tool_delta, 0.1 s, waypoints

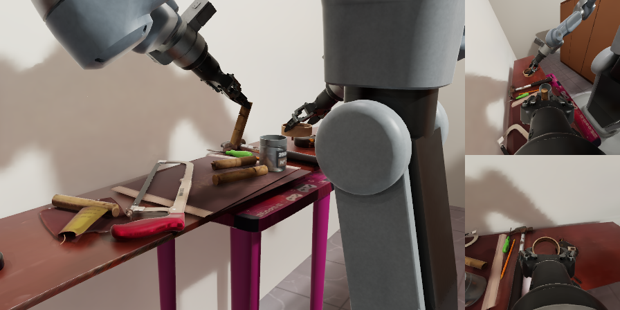R 183 236 1274, -49 67 55, 74 -1 67, 88. L 26 128 993, 57 61 56, 57 20 -80, 22. Camera 296, 0 24 97, 100 0 0

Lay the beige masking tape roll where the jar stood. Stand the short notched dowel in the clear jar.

R482499498498499502458 L535495521507514487478
